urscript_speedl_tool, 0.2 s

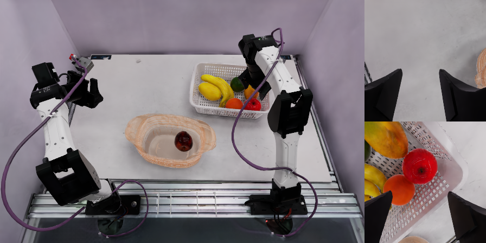R 284 780 622, 39 91 14, 59 -13 -80, 83. L -338 693 545, 34 59 73, 91 0 -42, 59. Camera 933, -2 85 52, 100 2 0

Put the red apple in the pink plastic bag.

speedl(in_tool([0.003, -0.001, 0.006, 0.00, -0.01, 0.00]), a=5) # right
rq_move(0) # right
speedl(in_tool([0.000, 0.000, 0.000, 0.00, 0.00, 0.00]), a=5) # left
rq_move(76) # left
